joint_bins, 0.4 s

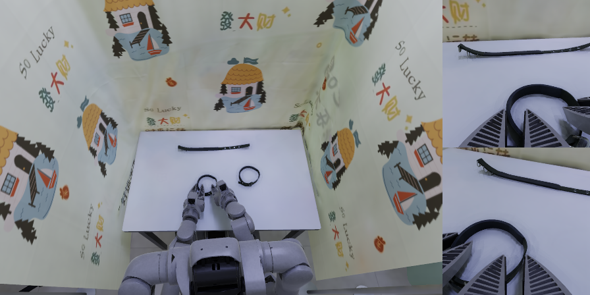R joints -98 2 -29 -146 -26 -73 10, 422 -17 23, 70 25 -67, 34 -94 0, 23. L joints 114 4 20 -141 8 36 6, 423 74 22, 86 -16 -48, -19 -98 0, 22. Camera -81 -15 1272, 51 -3 -86, -8 -100 -1

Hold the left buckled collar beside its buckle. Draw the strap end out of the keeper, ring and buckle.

128 128 128 128 128 128 128 27 128 128 128 128 128 128 128 26
